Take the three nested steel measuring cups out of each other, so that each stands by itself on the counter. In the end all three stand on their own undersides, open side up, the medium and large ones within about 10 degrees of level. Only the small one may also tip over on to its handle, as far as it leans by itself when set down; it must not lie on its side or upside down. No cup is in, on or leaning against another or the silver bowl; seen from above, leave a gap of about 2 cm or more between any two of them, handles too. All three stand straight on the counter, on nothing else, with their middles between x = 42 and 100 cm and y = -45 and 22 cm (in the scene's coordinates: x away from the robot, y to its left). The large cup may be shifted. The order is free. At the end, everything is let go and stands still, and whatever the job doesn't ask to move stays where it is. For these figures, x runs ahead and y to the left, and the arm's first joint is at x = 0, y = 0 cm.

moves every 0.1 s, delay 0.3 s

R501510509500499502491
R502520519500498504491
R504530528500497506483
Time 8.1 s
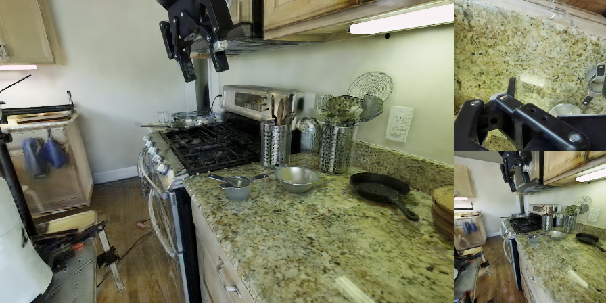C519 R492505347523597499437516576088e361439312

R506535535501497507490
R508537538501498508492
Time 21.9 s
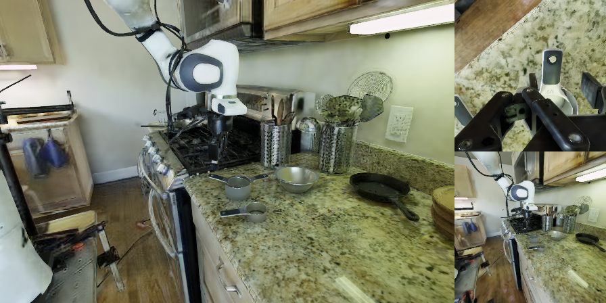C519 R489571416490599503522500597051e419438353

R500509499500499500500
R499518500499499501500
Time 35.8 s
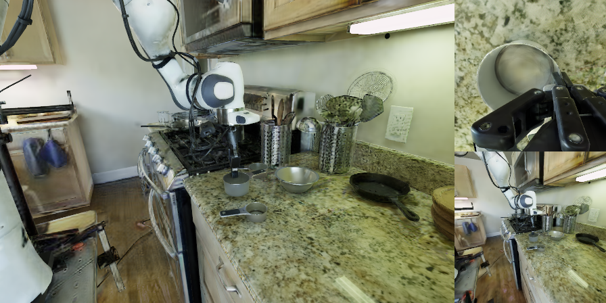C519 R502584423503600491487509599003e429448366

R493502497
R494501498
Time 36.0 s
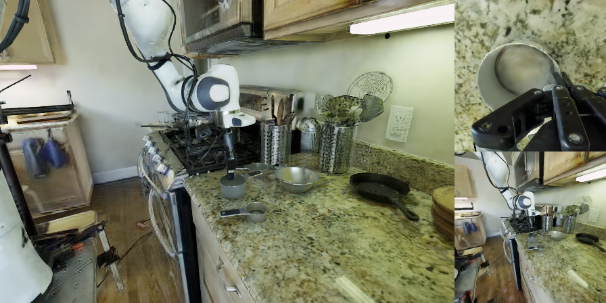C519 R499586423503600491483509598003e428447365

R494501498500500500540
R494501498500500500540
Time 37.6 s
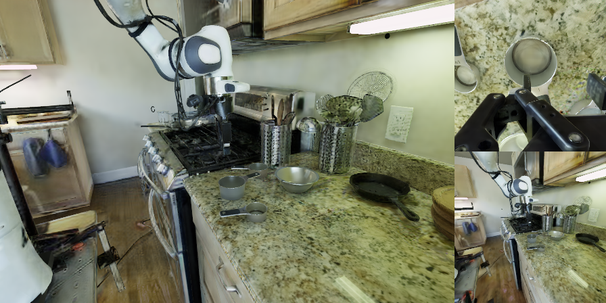C519 R495560420504600492482508598067e416437353

R494498495
R495497496
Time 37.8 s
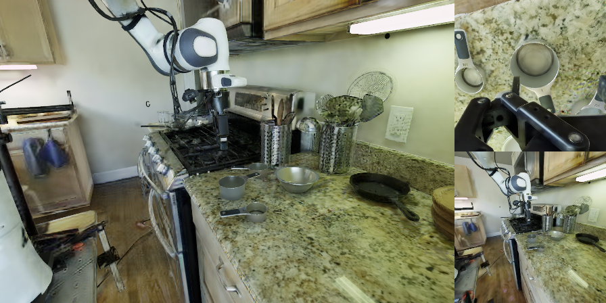C519 R493557418504600493482508598085e414436350

R496496497
R497496498
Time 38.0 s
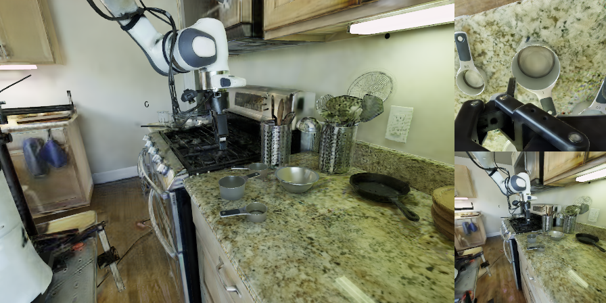C519 R492558418504600492482508598089e413435350

R498497499
R498498500
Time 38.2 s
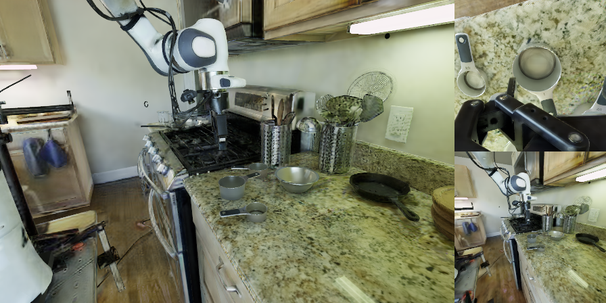C519 R492558417503600492482509598089e413435350

hold
hold
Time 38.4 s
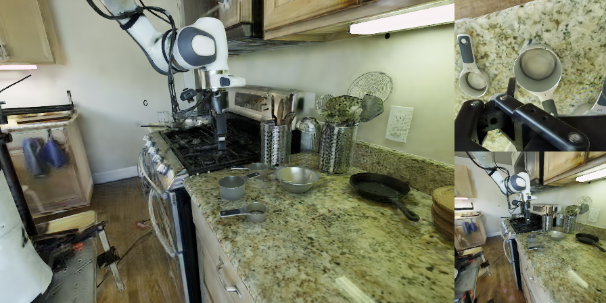C519 R492557417503600491482509598089e413435349

hold
hold
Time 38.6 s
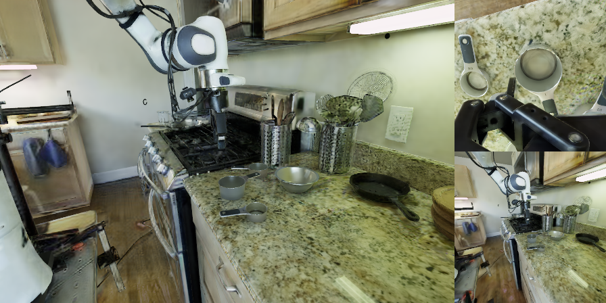C519 R492556417503600491482509598089e413435349

hold
hold
hold
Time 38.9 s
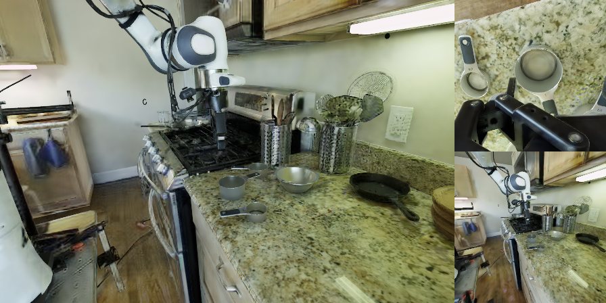C519 R491557417503600491482509598089e413435349

hold
hold
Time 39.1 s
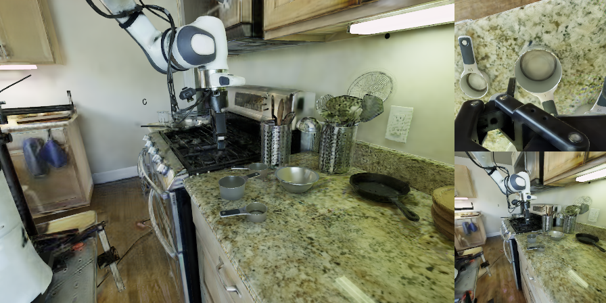C519 R491557417503600492482509598089e413435349

hold
hold
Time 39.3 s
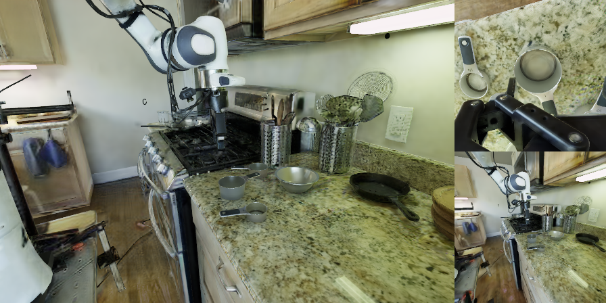C519 R491557417503600492482509598089e413435349

hold
hold
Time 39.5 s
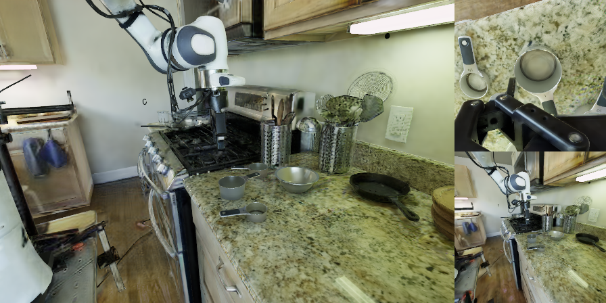C519 R491557417503600492482509598089e413435349

hold
hold
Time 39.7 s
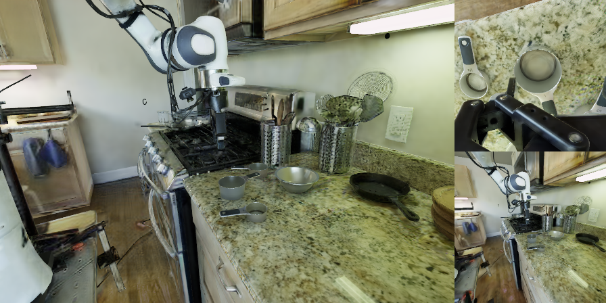C519 R491557417503600492482509598089e413435349

hold
hold
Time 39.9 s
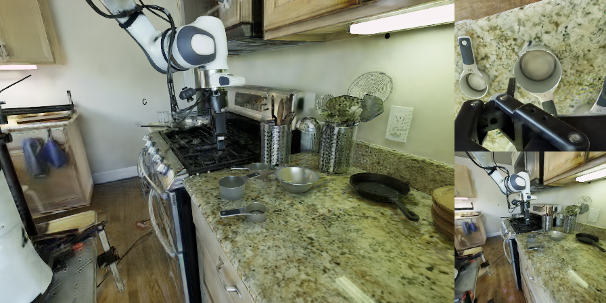C519 R491557417503600492482509598089e413435349

done
